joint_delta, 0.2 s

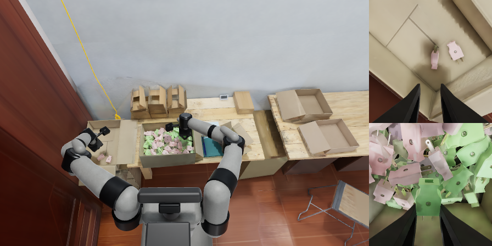R joints -65 20 -74 -80 0 48 -71, 470 -56 100, -13 0 -99, 99 2 -13, 28. L joints -77 49 -110 -57 59 22 -29, 422 460 77, 16 8 -98, -66 -73 -17, 25. Camera -163 -34 1239, 54 -2 -84, -2 -100 1

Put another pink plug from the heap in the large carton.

R439542503429526534497477 L500499499503501506494499
